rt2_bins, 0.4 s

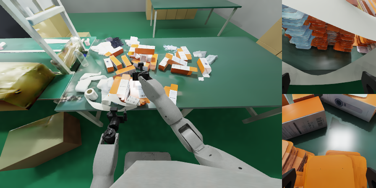R 731 83 118, 77 18 -62, 16 -98 -9, 89. L 435 234 35, 91 -3 -41, -2 -100 4, 89. Camera 159 62 664, 57 1 -82, 0 -100 -1

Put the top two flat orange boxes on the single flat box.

0 131 131 115 128 128 128 106 128 128 128 128 128 128 2
